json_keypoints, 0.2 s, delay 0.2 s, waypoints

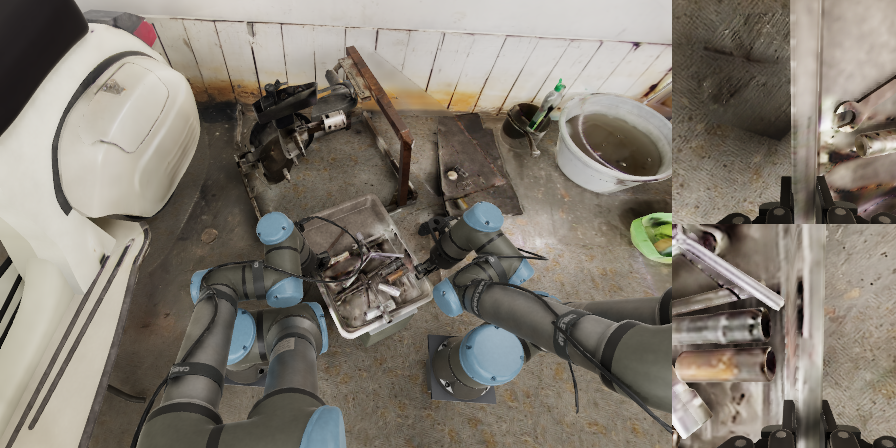R 246 -185 224, -6 26 -96, 50 -83 -25, 17. L 218 120 232, 7 -26 -96, 47 -85 26, 16. Camera -161 48 1202, 49 2 -87, 7 -100 1
{"right": {"points": [253.2, -216.1, 340.0, 236.4, -169.8, 229.0, 254.8, -200.5, 219.6]}, "left": {"points": [210.1, 150.8, 348.1, 226.8, 104.6, 237.1, 209.7, 135.4, 227.7]}}

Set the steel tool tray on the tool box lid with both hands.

{"right": {"points": [252.6, -212.3, 335.7, 238.7, -173.1, 222.7, 248.6, -189.7, 217.5]}, "left": {"points": [208.6, 154.1, 343.3, 220.9, 114.6, 230.2, 211.5, 131.5, 225.0]}}
